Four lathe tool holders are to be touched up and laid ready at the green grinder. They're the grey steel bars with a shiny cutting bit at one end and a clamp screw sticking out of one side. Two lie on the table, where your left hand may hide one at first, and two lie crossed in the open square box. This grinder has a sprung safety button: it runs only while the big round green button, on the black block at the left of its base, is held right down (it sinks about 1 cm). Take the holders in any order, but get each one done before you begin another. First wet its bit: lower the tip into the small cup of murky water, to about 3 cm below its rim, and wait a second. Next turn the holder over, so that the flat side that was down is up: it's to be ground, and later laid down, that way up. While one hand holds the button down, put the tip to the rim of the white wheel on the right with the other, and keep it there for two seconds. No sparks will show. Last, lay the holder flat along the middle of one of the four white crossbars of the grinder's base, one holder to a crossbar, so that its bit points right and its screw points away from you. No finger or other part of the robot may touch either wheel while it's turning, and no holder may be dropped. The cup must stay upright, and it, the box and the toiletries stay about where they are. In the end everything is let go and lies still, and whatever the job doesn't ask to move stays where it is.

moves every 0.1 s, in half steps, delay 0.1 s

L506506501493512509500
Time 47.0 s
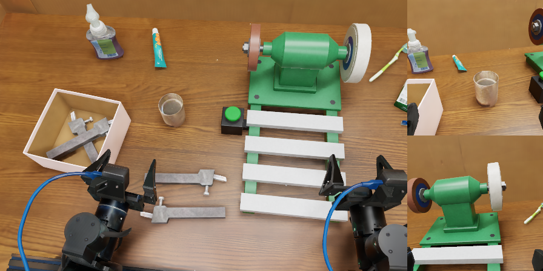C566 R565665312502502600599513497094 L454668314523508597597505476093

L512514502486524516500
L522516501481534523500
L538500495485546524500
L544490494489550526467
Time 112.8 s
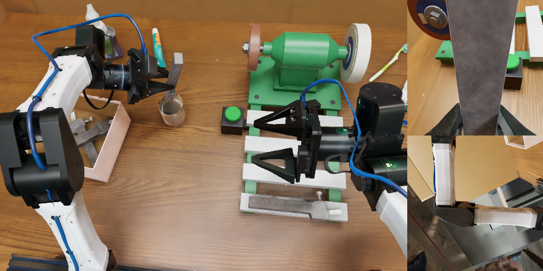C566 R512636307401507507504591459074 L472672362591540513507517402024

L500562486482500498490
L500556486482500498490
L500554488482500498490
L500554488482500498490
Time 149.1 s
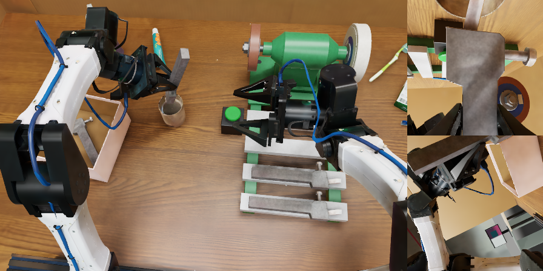C566 R505653332402511517503590456074 L474670362571568518484491598024

L502536498
L500532500
L500530500
L500528500
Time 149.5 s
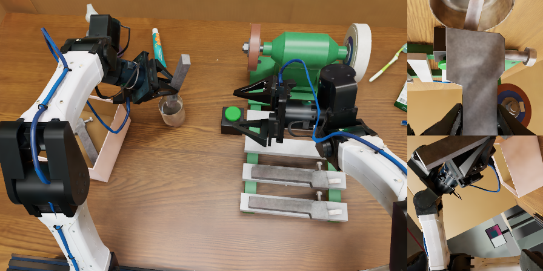C566 R505653332402511517503590456074 L474673361571568518484491598024

L500530500
L500530500
L500528500
L500524500
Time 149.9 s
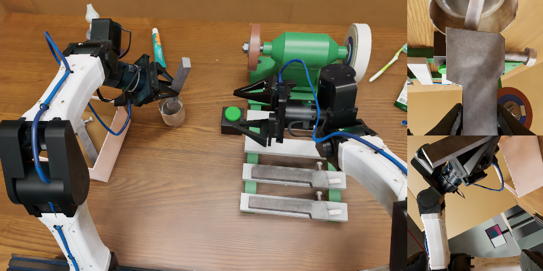C566 R505653332402511517503590456074 L474676361571568518484491598024

L500520502
L500518502
L500518502
L500518502
L500518502
L500518502
L498518502
L498516500
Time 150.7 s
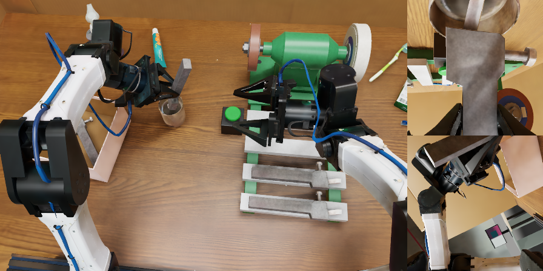C566 R505653333402511517503590456074 L474676361571568518484491598024

L498512500
L498504500
hold
hold
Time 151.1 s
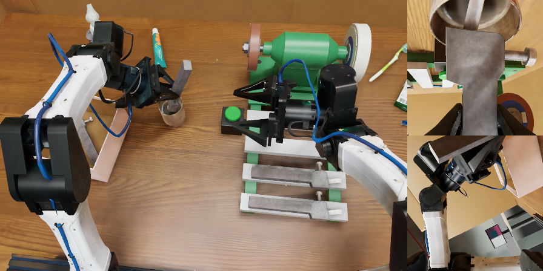C566 R505653333402511517503590456074 L474678361570569517484492598024

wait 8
L501486508504500499490
L500472516508500499490
L500456516510500499490
L500442516510500499490
L502428514512500498490
L502416512514502496490
L502398504523506493490
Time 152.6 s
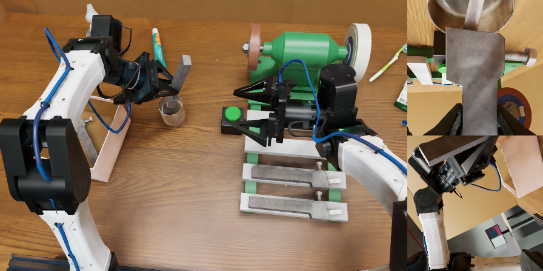C566 R505653333402511517503590456074 L474674362570569517484492598024

L506382497531510490490
L507388493531510490490
L514394486542514485490
L521406477552516481490
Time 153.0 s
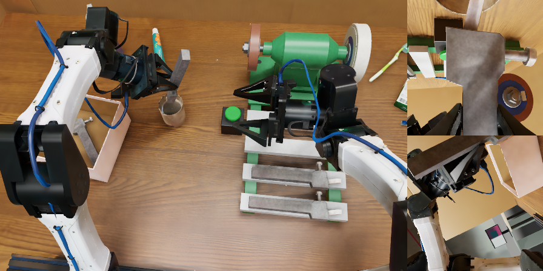C566 R505654333402511517503590456074 L475667361572567519487486598024

L526432463556520479490
L528456448548522478490
L528468450546522478490
L528470450546522478490
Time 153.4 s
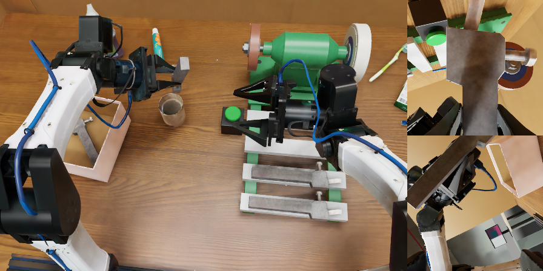C566 R505654333402511517503590456074 L478661358579554530492461592024

L528466450548522480490
L530464448550524480490
L532464448550524480490
L533468445548526480490
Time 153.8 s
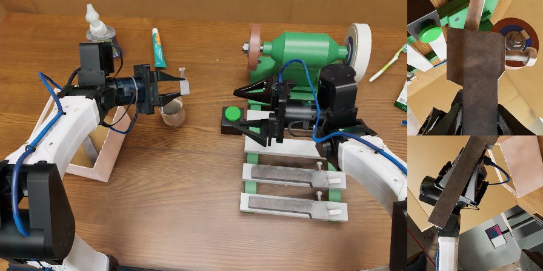C566 R505654333402511517503590456074 L481662353587536534496436577024

L535470445546526480490
L536472447546524482490
L544470450544524482490
L552472451540522483490
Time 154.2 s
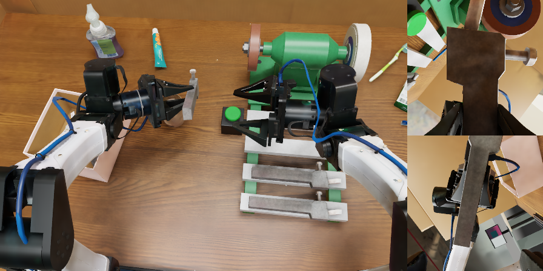C566 R505654333402511517503590456074 L487661347593518532497417556024

L556474461527518487490
L555486471513512490490
L535496488501504494490
L514502500
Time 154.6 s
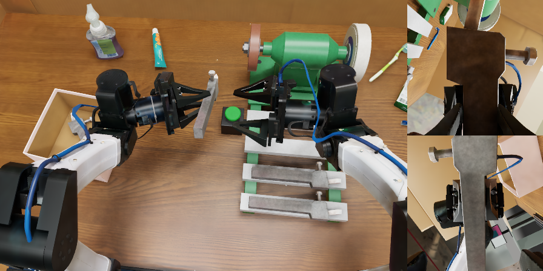C566 R505654333402511517503590456074 L496657341597507523497409542024

L501504506494494499490
L499500506498494500490
R488500500 L497498506500494500490
R474500501 L497498506500494500490
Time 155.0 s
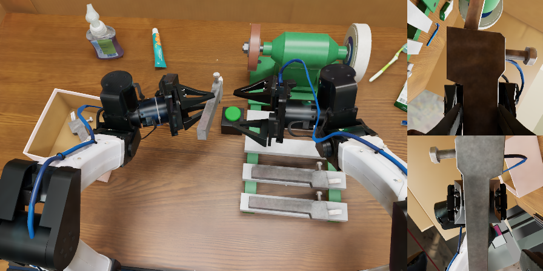C566 R505654333402512517503590456074 L496658341597507523497410544024

R464502503 L497498506500494500490
R460504503 L499498508
R473508507 L499496506
R475510511494502501500 L499496504
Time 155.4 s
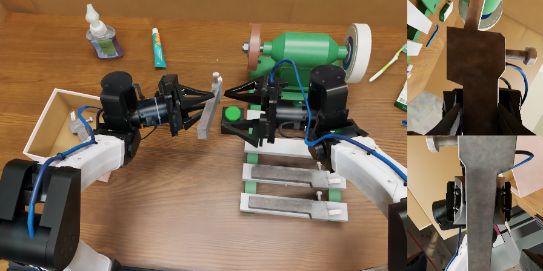C566 R499653332402511516504590457074 L496658341597508524496411545024

R477508511
R475506509
R481504508
R481502510
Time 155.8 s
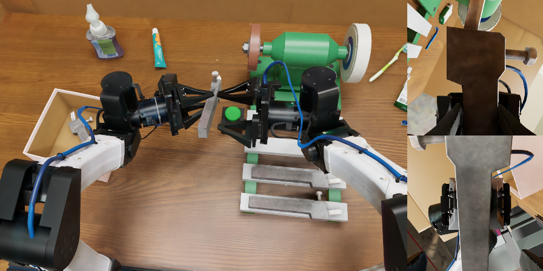C566 R496654332402512516503590456074 L496658342596508525496411545024

R479500511
R477500511
R477498513
R482496514
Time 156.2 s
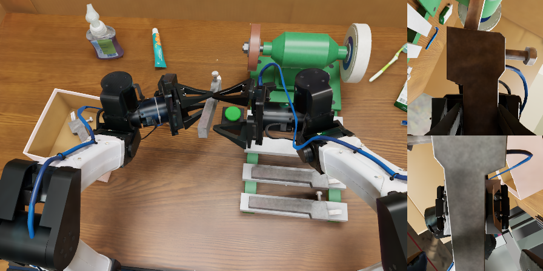C566 R494655332402512516504589455074 L496658342596508525496411545024

R488492514
R490488513
R491486511
R491486511
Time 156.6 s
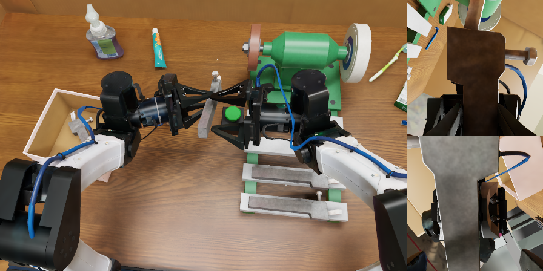C566 R493656332402513517504589454074 L496658342596508525496411545024

R491486511
R493486509
R495490507
R499494504
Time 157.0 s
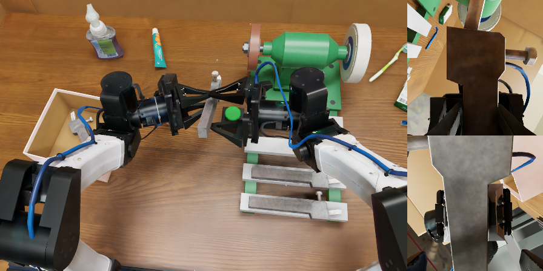C566 R492655334402512517503589455074 L496658342596508525495411544024

hold
hold
hold
R500500500500500500460
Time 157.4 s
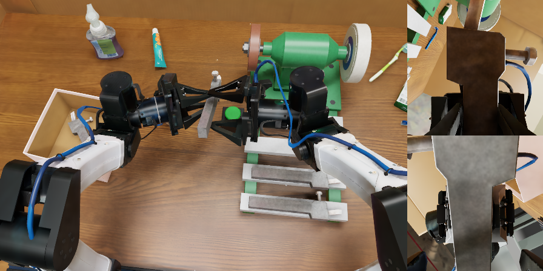C566 R492655334402512517503589455074 L496658342596508525495410544024

R500500500500500500460
R500500500500500500460
R500500500500500500466
R500500500500500500477
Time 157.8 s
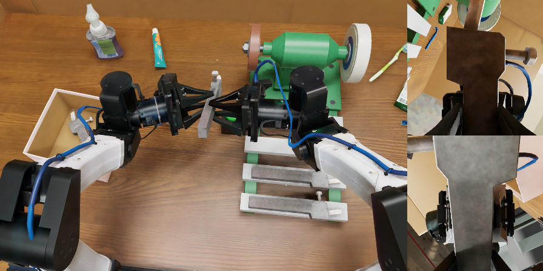C566 R492655334402512517503590456024 L496658342596508525495410544024

R500500500500500500477
R500500500500500500477
L500500500500500500522
L500500500500500500522
L500502500500500500519
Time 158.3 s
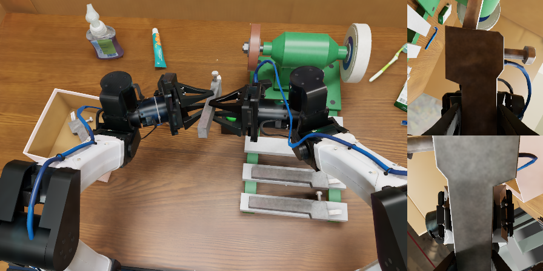C566 R492656334402512517503589454024 L496656341597507525495409542045

R499490496 L500514502
R499490496 L500514502
R499490496 L500514502
R499490496 L500514502
R499490496 L501514504
R499490496 L479516507491498507500
R499492496 L457518509490496513500
R517490494503496494490 L449506514497494521500
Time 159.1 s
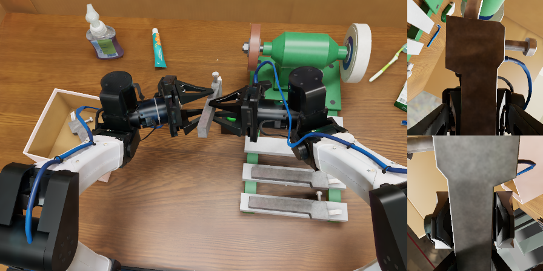C566 R492656334402513517503588453024 L495661340597513523499416554046

R535488492506496487490 L449486525509490527500
R549476492516494482490 L471488528512488535500
R556454499530492482490 L490490535515488540500
R557448501538488481490 L503498540514486547500
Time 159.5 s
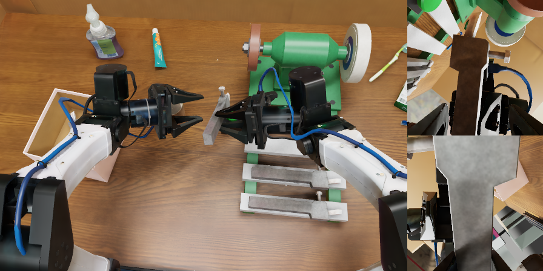C566 R498662331405528513515579441024 L490663341592530524509423564046

R556456497540484481490 L515506538508484549500
R562468494540482479490 L521516538505484552460
R566476494539480477490 L521524542499482553460
R574486497539480471490 L518532544494480551478
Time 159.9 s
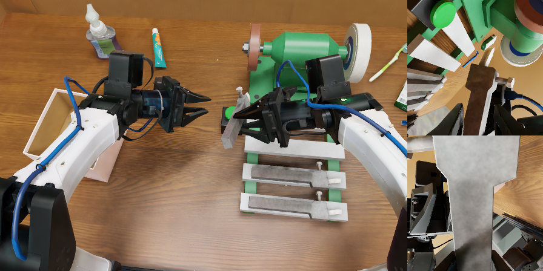C566 R508660327410543508532577444024 L495664343582552525524429567003

R579498500536478467490 L515538542492478551500
R560506509531482476490 L505530536495480539500
R562518508527482474490 L505526538495480537500
R570522499518484469490 L506528535489480540500
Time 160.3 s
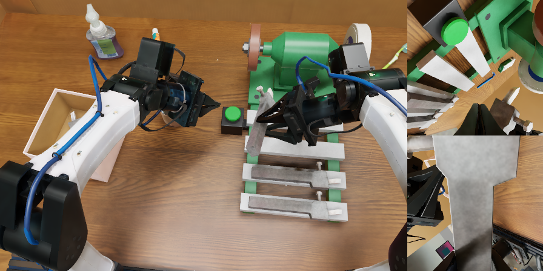C566 R519660325419558506550575456024 L499669346568569525535440572000

R561518500513488476490 L508524531492482533500
R565520504513488472490 L508526531492482535500
R572524497508486469490 L508528531489480540500
R562520496505490475490 L508522531494482533500
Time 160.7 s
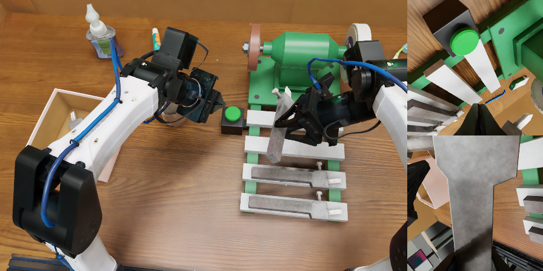C566 R530663323430571504565566462024 L503672347554582521541453579000

R568524497506490471490 L508526531494482535500
R574526493504490467490 L505528528489480540500
R563522492501492474490 L506526530494482533500
R571524491502492469490 L508532529494484535500
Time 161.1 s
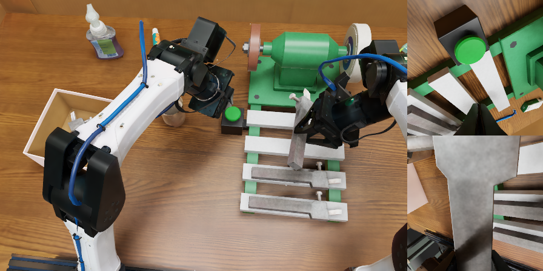C566 R541666322443582504577555468024 L507676349539591517543466583000

R577524488502490466490 L501536526491482539500
R567518490500492470490 L504530528496484533500
R573518487500492466490 L499548522496484531500
R581518486501492462490 L490558519494484533500
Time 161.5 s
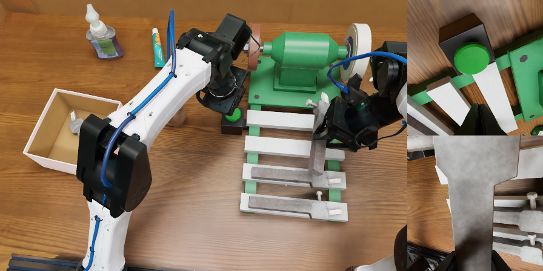C566 R550670320458591502587541472024 L510681351524596512544479587000

R569514485500494470490 L488550518496486529500
R575514487500494466490 L490548515499490524500
R575514487501494464490 L488538514501492520500
R565512486500494468490 L488528514502492516500
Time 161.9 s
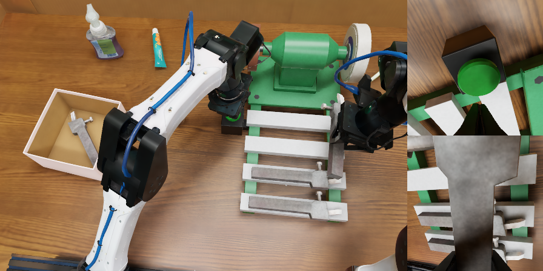C566 R559673320472596501593527476024 L510688352514599509542486590000

R556510499500496468490 L487526510502494512500
R547510508498496468490 L489524509501496510500
R542510515498496470490 L491524507503496510500
R536508516497498474490 L489526507501496510500
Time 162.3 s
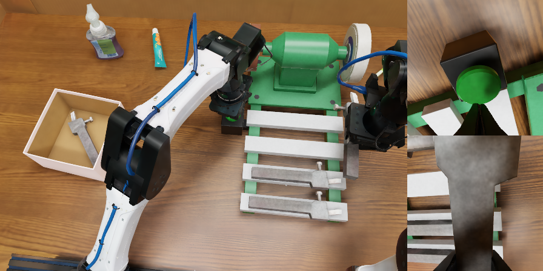C566 R568673320489599502597511479024 L510689353512599510541486590000

R525508521497498480490 L486528504499498510500
R517510520496498484490 L486530500499498510500
R515510522497500488490 L486532500499498510500
R513510523497500488490 L484532498498498512500
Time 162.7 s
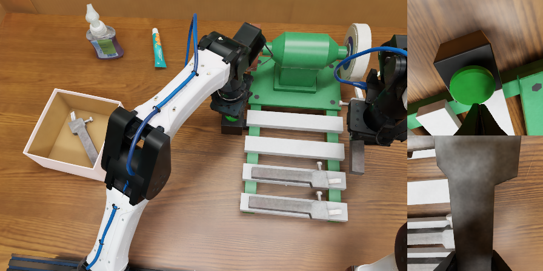C566 R569673323495600503598505481024 L510690353512599510540486590000

R513508523497502488490 L486526500499498510500
R513508521497502488490 L486526500499498510500
R512508515497504490490 L486526500499498510500
R513508508495504493490 L486524500499498510500
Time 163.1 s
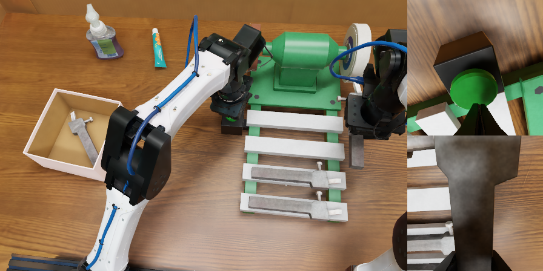C566 R570674326498600503599502483024 L510691353512599510541486590000

R511508505495504495490 L486522500499498510500
R511508505495504495490 L486522500499498510500
R510510503496504497490 L488520500499498510500
R510510503496504497490 L492518499499498506500
